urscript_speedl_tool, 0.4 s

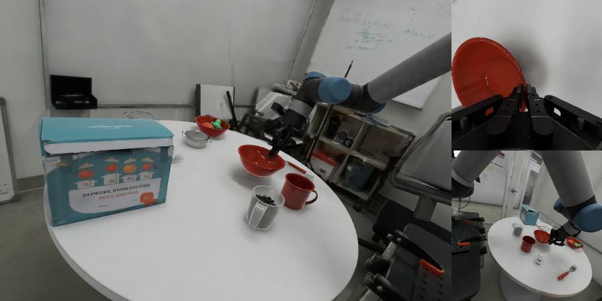R 255 311 746, -27 92 -27, 65 38 66, 5. Camera 402, 11 42 90, 97 -25 0

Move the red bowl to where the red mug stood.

speedl(in_tool([0.017, 0.237, -0.076, 0.00, 0.00, 0.00]), a=5)
rq_move(255)
